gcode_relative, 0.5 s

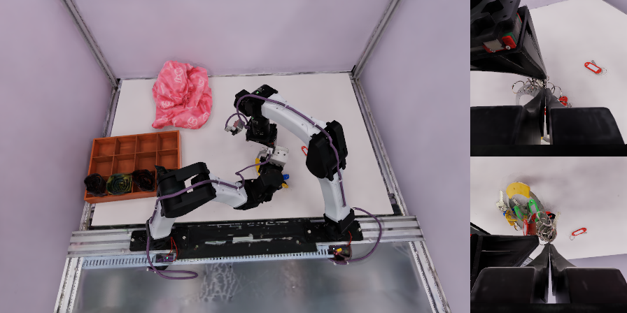R 292 -107 118, -6 -13 -99, 94 -34 -1, 3. L 261 -110 105, 93 -33 -14, -34 -94 -6, 2. Camera -177 47 947, 47 -2 -89, -5 -100 0

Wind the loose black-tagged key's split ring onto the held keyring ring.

T1 G91 G1 X0.0 Y-0.4 Z-0.2 A0.0 B-0.1 C0.2 S0.0
T2 G91 G1 X-0.5 Y-1.2 Z-0.5 A3.3 B-1.7 C-0.1 S0.0
